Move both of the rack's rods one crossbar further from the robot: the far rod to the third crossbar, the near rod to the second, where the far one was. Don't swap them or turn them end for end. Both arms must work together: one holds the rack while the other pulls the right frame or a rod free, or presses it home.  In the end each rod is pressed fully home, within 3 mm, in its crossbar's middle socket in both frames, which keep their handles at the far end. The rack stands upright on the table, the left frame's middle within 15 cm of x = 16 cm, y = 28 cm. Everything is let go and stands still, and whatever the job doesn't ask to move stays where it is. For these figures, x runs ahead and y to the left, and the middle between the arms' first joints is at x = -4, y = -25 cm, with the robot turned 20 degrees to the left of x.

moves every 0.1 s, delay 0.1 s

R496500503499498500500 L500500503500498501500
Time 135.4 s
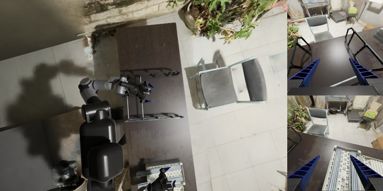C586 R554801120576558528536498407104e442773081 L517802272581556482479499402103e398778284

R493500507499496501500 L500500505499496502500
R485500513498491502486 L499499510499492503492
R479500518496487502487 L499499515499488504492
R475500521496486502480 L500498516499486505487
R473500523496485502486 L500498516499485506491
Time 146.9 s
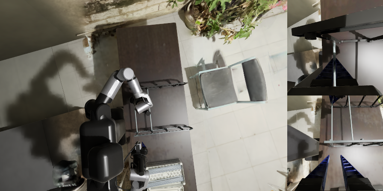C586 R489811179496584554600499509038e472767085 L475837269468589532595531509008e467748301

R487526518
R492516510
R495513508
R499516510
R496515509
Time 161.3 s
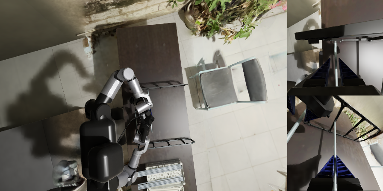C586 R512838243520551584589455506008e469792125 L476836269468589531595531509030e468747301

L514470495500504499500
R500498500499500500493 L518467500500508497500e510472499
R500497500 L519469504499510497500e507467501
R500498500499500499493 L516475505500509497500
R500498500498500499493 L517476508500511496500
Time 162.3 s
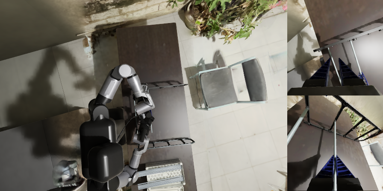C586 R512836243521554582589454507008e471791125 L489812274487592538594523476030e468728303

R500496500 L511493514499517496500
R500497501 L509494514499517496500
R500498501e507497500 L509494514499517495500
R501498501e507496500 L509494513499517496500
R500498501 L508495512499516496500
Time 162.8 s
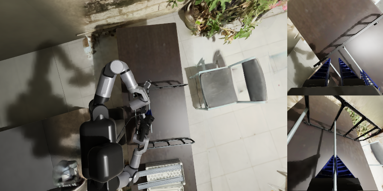C586 R512836243521555581589455508008e473791125 L495808282507592537583515447030e458720307

L508497509499516495500
L506499507499517496500
L504501504499517496508
L504501503499516496508
L504502502499517497508
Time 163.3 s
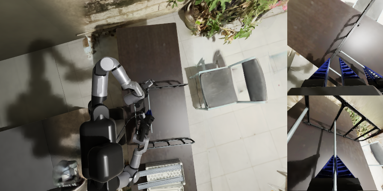C586 R512835243521555581589455508008e473790125 L500807285526592530563508423035e445714310

Re507496499 L505501503500517496505
Re507496499 L504501503500516496506
L503502503499516497500
L504502503499515497506
L504501504499514497505
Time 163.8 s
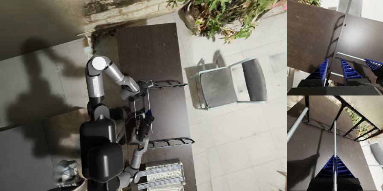C586 R512835243521555581589454508008e475790125 L503807286541589518536503407044e434709310

L502501503499510497500
L502501504500509497500
L503502502500513497500
L502501503500507499500
L500501503500503500500
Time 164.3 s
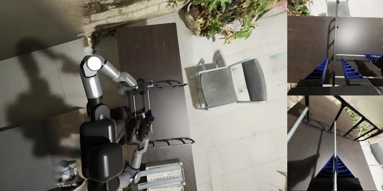C586 R512835243521555581589455508008e475789125 L505808287549587508515500401048e428705309

L502500501500504499500
Re505497500
Re505497500
hold
hold
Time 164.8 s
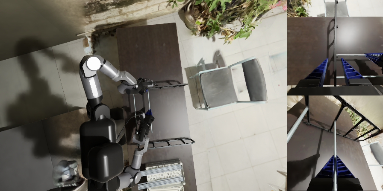C586 R512835243521555581589454508008e476789125 L506808288549587506511500401048e427705308

hold
hold
L501507500499501500500
L502513500
L501523499497500500500
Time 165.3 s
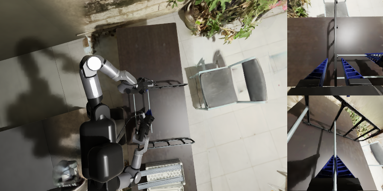C586 R512835243521555581589455508008e476789125 L506809288550587505511500401048e428705309

L502526499496500499500
L500524501
L500519500499500501495
L500516500499500501495
L500513500
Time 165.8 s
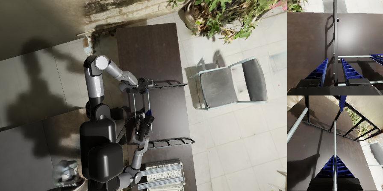C586 R512835243521555581589455508008e476789125 L507820288550586502510496401045e433711311

L499511500
L500509499
L500507500
L500506500
L500506500
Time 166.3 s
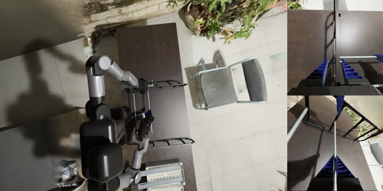C586 R512835243521555581589455508008e476789125 L507825289550586502510496401044e436713311

L500506499
L500506499
L499504499
L499502499499500500460
L500500499499500500460
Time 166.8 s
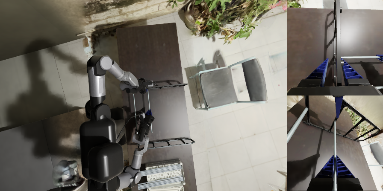C586 R512835243521555581589455508008e476789125 L507827289550586502510496401037e437715311

L500500499500500500472
L501500500500500500491
L500500501500500500492
L501500501500500500492
L501500501500500500492
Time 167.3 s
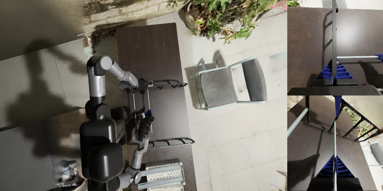C586 R512835243521555581589454508008e476789124 L507827288550587501510495401009e437715311

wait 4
R501500498
R501500497
R501500494
R501501492
R502501489
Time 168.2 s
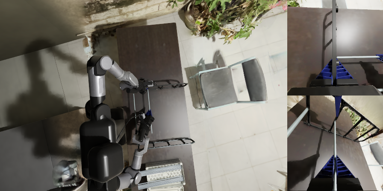C586 R512835242521555581589454508008e476788123 L507827289550587501510495401009e437715311

R502500487 L499500497
R512500489 L499500497
R521500492
R531499497
R536499501
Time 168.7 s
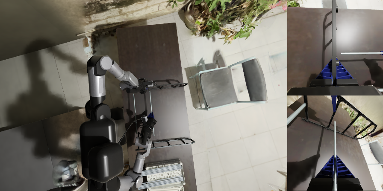C586 R518835237521555581589455508008e480785119 L507827289550587501510495401009e437715311

R530500502
R528502502
R528502503
R527500503
R515501502
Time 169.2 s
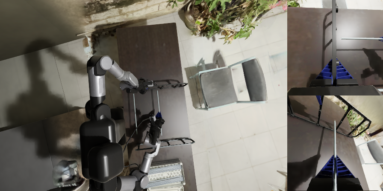C586 R534835238521555581589455507008e490777123 L507827288550587501510495401009e437715311

R512502502
R511501503
R512501503
R509501503
R507501502
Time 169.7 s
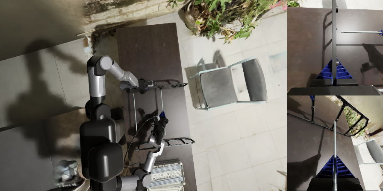C586 R541835239521555581589455507008e494773127 L507827288550587501510495401009e437715311

R506501502
R504501502
R503501504
R502501506
R500500505e506492506
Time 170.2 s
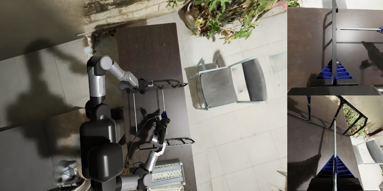C586 R544835240521555581589454507008e496771129 L507827288550587501510495401009e437715311

R499500503e506492504
hold
hold
hold
hold
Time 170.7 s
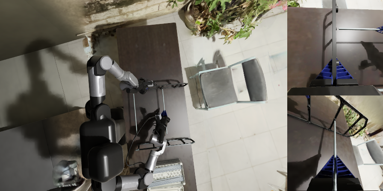C586 R544835241521555581589454508008e498770130 L507827288550587501510495401009e437715311

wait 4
R499499503
R499499506
R498499505
R499499503
R500499504
R499499504
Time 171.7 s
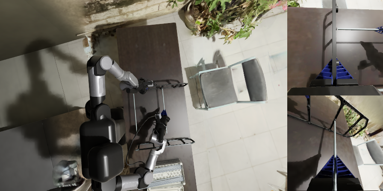C586 R544835242521555581589454508008e498770131 L507827288550587501510495401009e437715311

hold
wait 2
R500499502
R499499503
R500500504
R500500504
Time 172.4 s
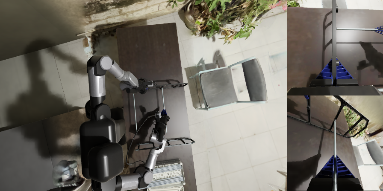C586 R543835244521555581589454508008e498770133 L507827288550587501510495401009e437715311

R500500503
hold
hold
hold
R499499503
R499499505
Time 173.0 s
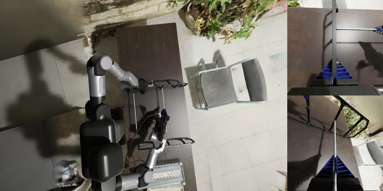C586 R543835245521555581589454508008e498770134 L507827288550587501510495401009e437715311

R499498505
R500498506
R499498507
R499498507
R499498507
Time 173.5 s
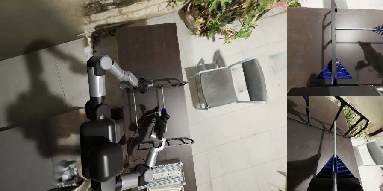C586 R543835247521555581589454508008e498770136 L507827289550587502510496401009e437715311

R499497508 L501500498
R499497507 L501499498
R498497508 L501499498
R498496509 L501500497
R498496508 L501500496
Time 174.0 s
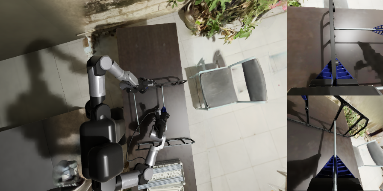C586 R543835249521556580589455508008e498770138 L507827290550587502511496401009e437715311

R498496508 L501500496
R498496509e503494508 L500500496
R498496509e503494508 L500500496
R497496510 L500500495
R496496511 L500499495
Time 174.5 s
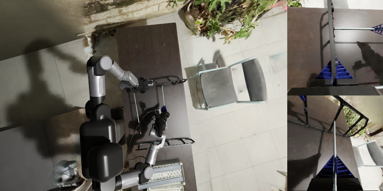C586 R543834251522556580589455508008e498769140 L507827291550587503511497401010e437715311

R500500500500500500493 L501499495
R500500500 L501500493
L502500493
R498499503 L501500495
R498499503 L501499495
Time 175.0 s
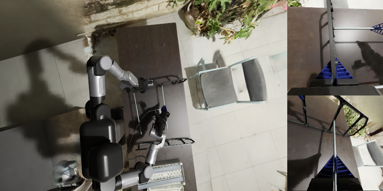C586 R544835251522556580589454508008e498769141 L507827290550587503511497401010e437714311

R498498503 L501499495
R497498500 L501499495
R497498497 L501499495
R497498495 L502499496
R498499495 L502499498
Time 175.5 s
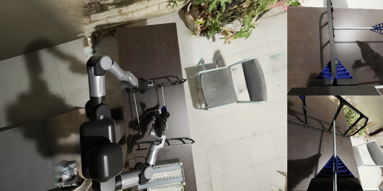C586 R544835250522557579589454508008e498769140 L506827289550587502511496401010e437714311

R498499496501499500493 L502499499
R498499496
R498500495
R497500495
R498501496
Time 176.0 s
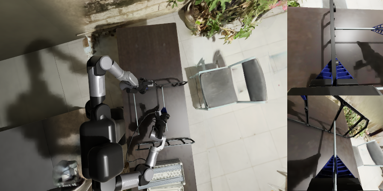C586 R544834247522556580588454508008e499768137 L507827289550587501510495401009e437715311

R498501499
hold
Re502496500
Re503496500
hold
